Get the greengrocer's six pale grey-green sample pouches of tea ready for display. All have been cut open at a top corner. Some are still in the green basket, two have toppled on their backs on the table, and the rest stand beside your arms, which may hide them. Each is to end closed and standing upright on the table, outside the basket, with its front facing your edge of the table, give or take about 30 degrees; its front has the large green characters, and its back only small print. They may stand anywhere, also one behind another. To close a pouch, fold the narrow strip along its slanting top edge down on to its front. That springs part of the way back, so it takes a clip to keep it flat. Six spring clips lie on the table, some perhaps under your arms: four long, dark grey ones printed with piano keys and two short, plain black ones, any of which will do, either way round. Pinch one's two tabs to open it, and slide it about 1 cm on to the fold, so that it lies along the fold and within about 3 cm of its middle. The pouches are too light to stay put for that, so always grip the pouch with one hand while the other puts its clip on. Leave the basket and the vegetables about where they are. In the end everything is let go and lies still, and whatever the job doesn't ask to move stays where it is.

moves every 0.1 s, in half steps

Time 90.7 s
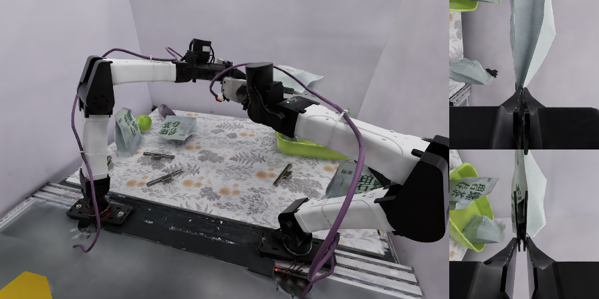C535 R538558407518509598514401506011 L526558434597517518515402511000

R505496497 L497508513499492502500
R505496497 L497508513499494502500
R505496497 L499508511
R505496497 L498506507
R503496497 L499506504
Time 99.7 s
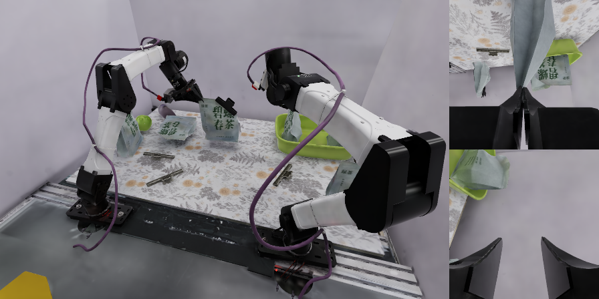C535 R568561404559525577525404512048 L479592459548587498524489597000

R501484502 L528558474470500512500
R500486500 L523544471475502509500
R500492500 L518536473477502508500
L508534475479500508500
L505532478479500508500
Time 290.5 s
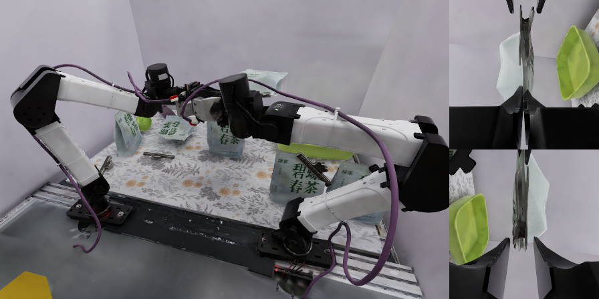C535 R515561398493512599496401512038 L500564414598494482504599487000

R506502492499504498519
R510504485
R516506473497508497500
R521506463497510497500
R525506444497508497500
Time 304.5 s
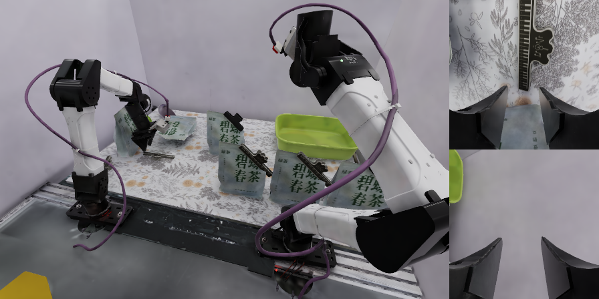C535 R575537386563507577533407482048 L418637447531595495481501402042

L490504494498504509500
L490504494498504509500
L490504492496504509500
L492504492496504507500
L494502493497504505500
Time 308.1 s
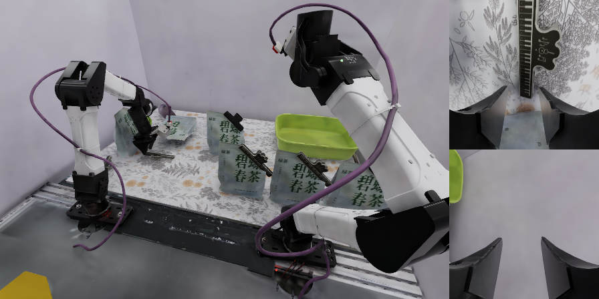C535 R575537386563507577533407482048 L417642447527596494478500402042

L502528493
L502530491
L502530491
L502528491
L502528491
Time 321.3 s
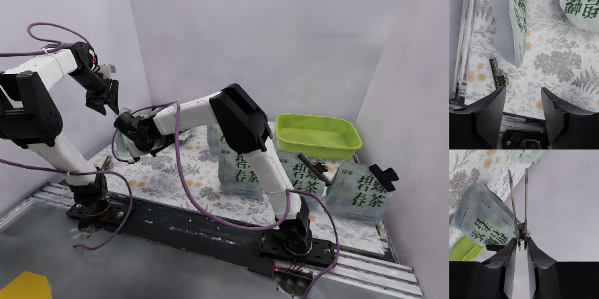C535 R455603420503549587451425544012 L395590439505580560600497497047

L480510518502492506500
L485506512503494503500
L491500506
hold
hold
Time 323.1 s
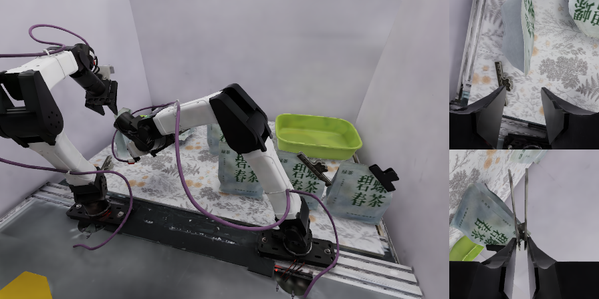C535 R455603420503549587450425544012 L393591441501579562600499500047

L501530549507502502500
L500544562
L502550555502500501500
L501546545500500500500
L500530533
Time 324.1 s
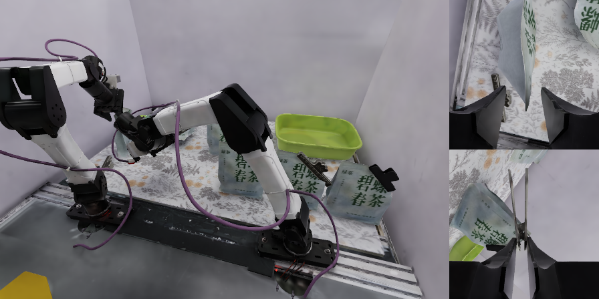C535 R455603420503549587450425544012 L393601449502579561600498500047

L501506510
L501506510
L500506508
L500506508
L500504508
L500502506
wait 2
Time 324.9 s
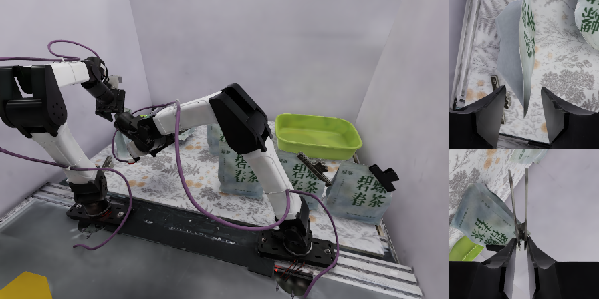C535 R455603420503549587450425544012 L393602450502579561600498499047

hold
hold
L500498500500502500460
L500498500500502500460
L500498500500502500464
L500498500500500500493
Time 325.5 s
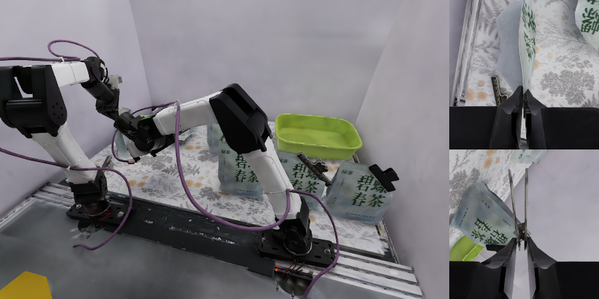C535 R455603420503549587450425544012 L393602450501579561600499500001

hold
hold
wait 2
R514498505493508522490 L498476499499502504500
R525496510489516544490 L495456497500504508500
R557476520481532575490 L515406500525518523500
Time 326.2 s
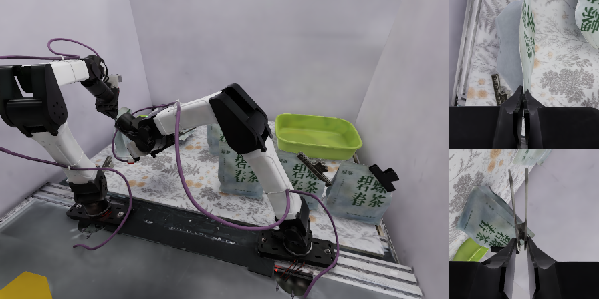C535 R457605421502551586456423547012 L393600450501580560600500499000

R587446533477546603490 L535362507549534539500
R608408532480556619490 L565334497572550547500
R613388522484558626490 L580314491587558549500
R604394504483556624490 L597328499589566547500
R594414490481554623490 L608360511578570546500
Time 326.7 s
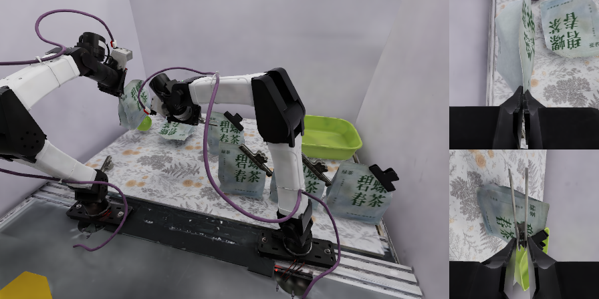C535 R478590428496557582527422556012 L409573445512551585592528471000

R586430482476552620490 L625396529565572543500
R580436475476552620490 L635414541557572543500
R572438467476552620490 L644426543554570540500
R562438461476552622490 L651428541553568536500
R551442458474550623490 L657424531553568529500
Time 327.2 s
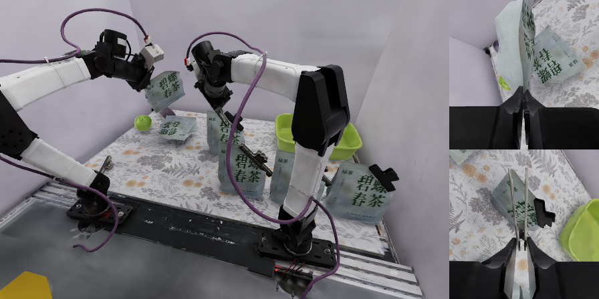C535 R496579427486559580585465540012 L436568450540539583561556444000

R545446457474550623490 L661410524556568525500
R535450460472550623490 L663402515561568519500
R527452462470550622490 L666398508562566515500
R518454466468548622490 L666406494561564511500
R513454470466548623490 L665410484560562507500
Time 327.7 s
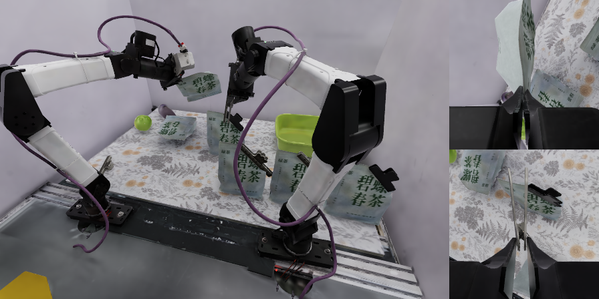C535 R507572424478557579597524509012 L463565451564534569528573438000

R509460473464546621490 L645416478554554502500
R508458477464546621490 L626420475547546498500
R510456483463546619490 L592422480540534494500
R512452489463546619490 L570424484535526491500
R514444492466546616490 L544428488528518489500
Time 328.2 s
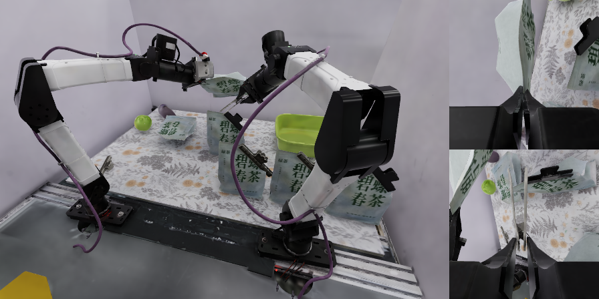C535 R515571423469559575553576462012 L486564446579531553505583445000

R519442495468544614490 L531432494523512486500
R521442494476538599490 L522434496521508486500
R521442494483532585490 L516432500519506485500
R514448492490522565490 L515434500519506485500
R508452492496514549490 L513434501519506485500
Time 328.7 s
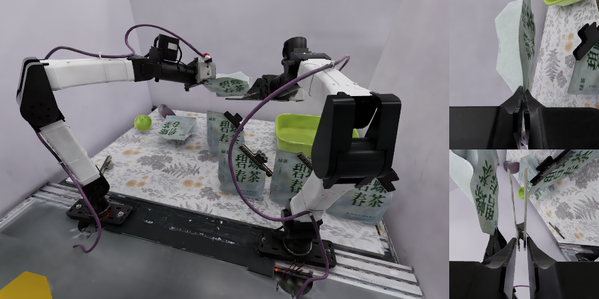C535 R523569423464557574501580440012 L488564445580530552503584446000

R502458493502506532490 L511434501519506485500
R500462492506500521490 L511436501517506485500
R496464491510496514490 L511438501517504485500
R494466491511496512490 L506452500513504488500
R492466492511494510490 L502472499508502492500
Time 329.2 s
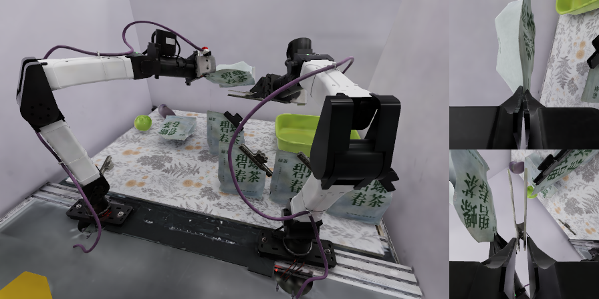C535 R524568423463556575492578438012 L490557446583521552507588452000

R492466492511494510490 L499490498
R492464492511494510490 L498498499
R492464492510494508490 L496502499
R492468492510494508490 L496504499
R492474494507496504490 L496504499
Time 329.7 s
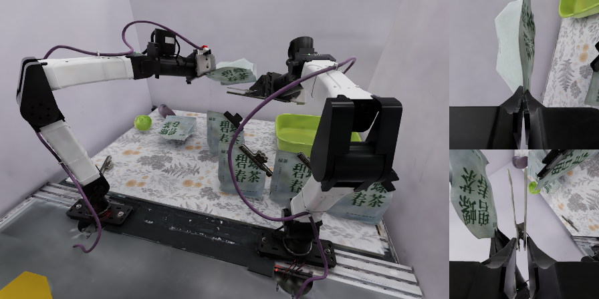C535 R523565422460552575491579440012 L490556446583520552508588453000

R496482499505498503490 L495504497
R498492501 L496504499
R501496502 L495504497
R501496502 L496504499
R501496502 L498506499
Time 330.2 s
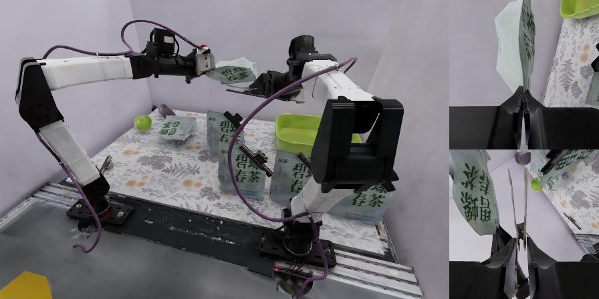C535 R523564422459551576490580441012 L490555445583519552509588454000

R501498504 L498510501
L500510500
L500510500
L500510500
R501504502 L500510500
R501504502 L498510501
R501504502 L498510501
R501504502 L499508502
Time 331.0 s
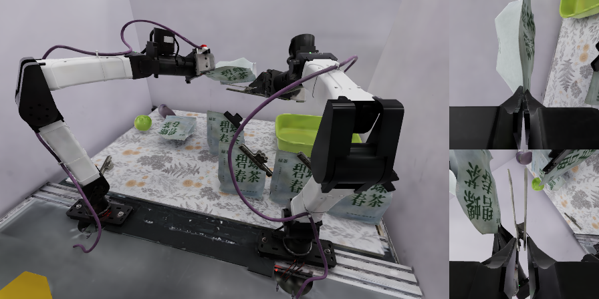C535 R523563422459550576490580441012 L490555445583519552508588454000

R501504502 L501508502
L500506500
L500506500
L501504502
hold
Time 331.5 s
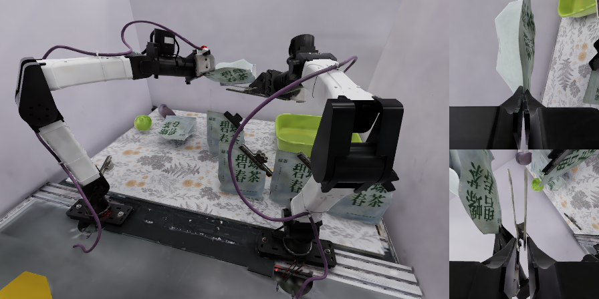C535 R523564422459551576490580441012 L490556445583520552508588453000

hold
hold
R496490499499494496490
R491480498496490491490
R483448507498484486490
R476428510499478480490
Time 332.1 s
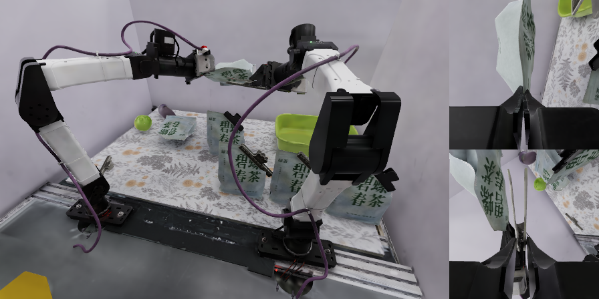C535 R523556425459550576494582443012 L489556445583520552508588453000

R471418514503476479490
R466418513503474481490
R474444517500482485490
R477462525500490492490
R477496525497494497490
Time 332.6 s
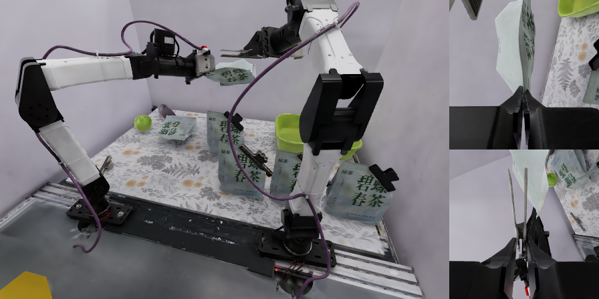C535 R518537433455546577506587451012 L489556445583520552508588453000

R478518526497496497490
R480530520
R484530517
R488532509
R493538504
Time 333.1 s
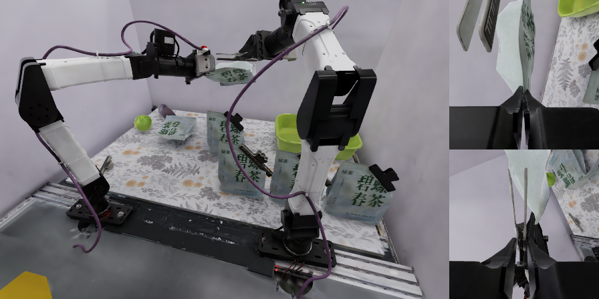C535 R515540436455548575507586450012 L489556445583520552508588453000

R495536495
R496524485
R496514476508498500490
R495512472509498502490 L500496500
R494518477 L499492498
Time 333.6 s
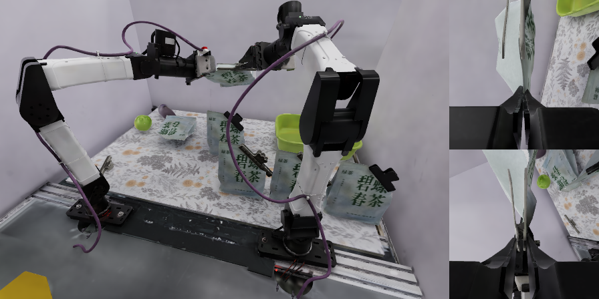C535 R515548436455549575507585448012 L490557445583521551507588452000

R492524486502498501490 L499492498
R490522494 L499492498
R486518502 L498492501
R486514502500498500490 L500494500
R486514504 L500494500
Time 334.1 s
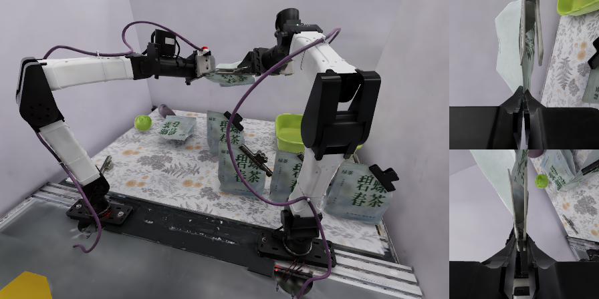C535 R514552436454549574507585449012 L489557445583521552507588453000

R494512493498498499490 L501494498
R498512484 L499494498
R503508479 L499494498
R507502473494498500490 L499494498
R507492478 L499494498
R506480482496500499490 L499494498
R502472491500498500490 L501496498
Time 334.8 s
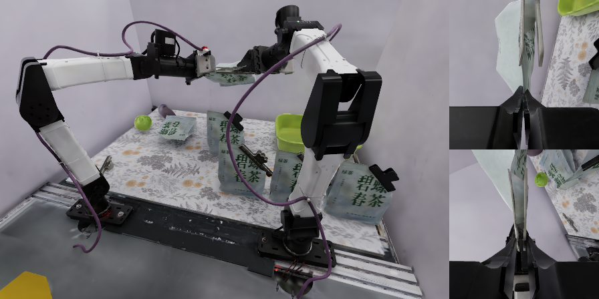C535 R514549434454549574508586449012 L489556446583521552508588453000

R499482502502498499490 L501496498
R499506504
R501520502494498500490
R499516498494498500490
R500510494
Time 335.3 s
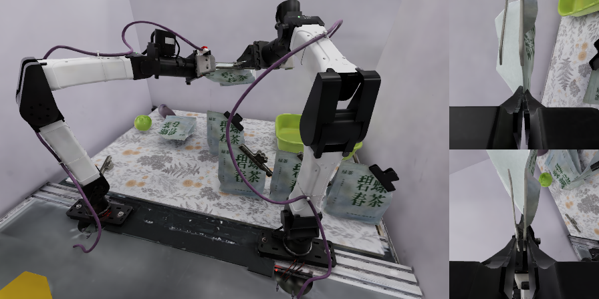C535 R514547435454548575507586450012 L490556446583520552508588453000

R500510494
R500510494
R501510496
R501508496
R499506498
R499504498
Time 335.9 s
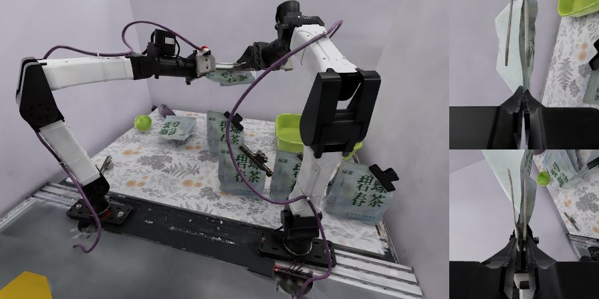C535 R514548435454549574508585448012 L490556445583520552508588453000

hold
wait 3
R501502504499504498490 L501500498
R502504506499506498490 L504498493498504501500
R502506506499508496490 L506498490
R500506508499510496490 L509498487498506499500
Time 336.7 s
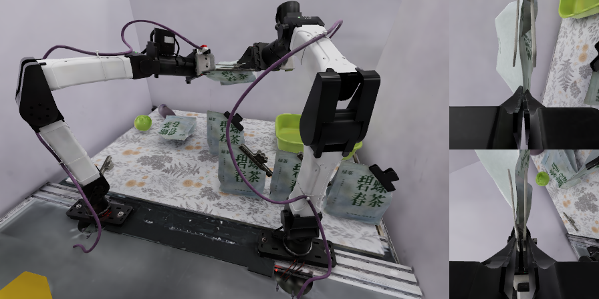C535 R514548435454549574508585448012 L490555445584519551508588453000

R498508507497510497490 L511504487498506499500
R498508507497510497490 L512508484496508499500
R493508506498508499490 L511508487496506501500
R490506503 L511508487496506501500
R490504503 L510508489
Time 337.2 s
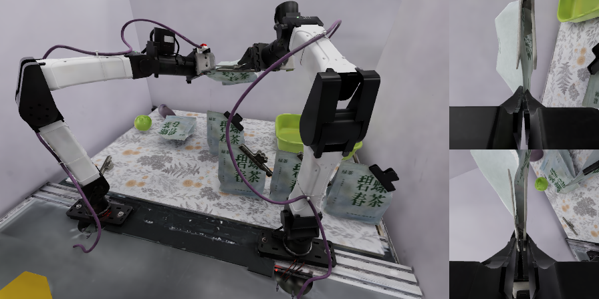C535 R515549436458551575508585448012 L491555444585519550508587452000

R492504502 L508508490
R492504502 L506508492
R494504502 L504508493
R494504502 L505508495
R494504502 L503508495
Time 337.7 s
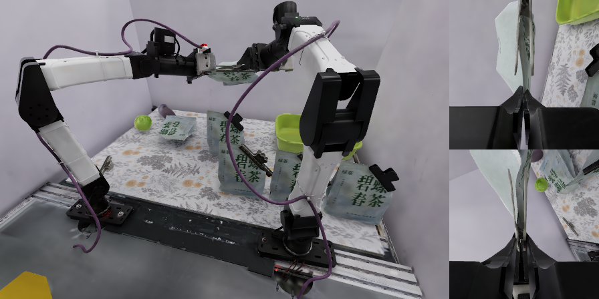C535 R514549436458551575508584447012 L491555443585519548508587452000

R497502503 L501508498
L500506500
L498506501
L499506502
L499506502
